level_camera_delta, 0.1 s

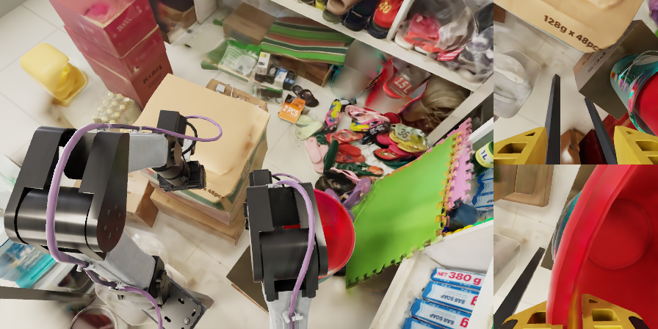R 52 861 218, 8 99 12, 98 -5 -21, 5. L -146 729 288, 11 99 11, 99 -12 5, 42. Camera 702, 0 91 42, 100 0 0

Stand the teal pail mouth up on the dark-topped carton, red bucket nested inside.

R502508496498503502495 L500500500500500500499
